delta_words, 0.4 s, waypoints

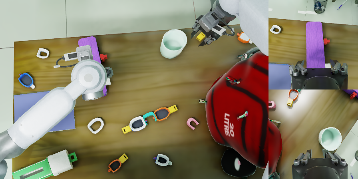R 214 1121 504, -22 97 -1, -68 -15 72, 35. L -139 1163 395, -5 94 35, 98 -2 21, 83. Camera 1229, 0 96 28, 100 0 0

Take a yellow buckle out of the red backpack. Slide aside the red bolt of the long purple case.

R right 51 down 51 away 72 tipnear 1 ccw 1 tipright 11 close 1 L left 4 down 2 away 5 tipnear 1 tipleft 1 open 1
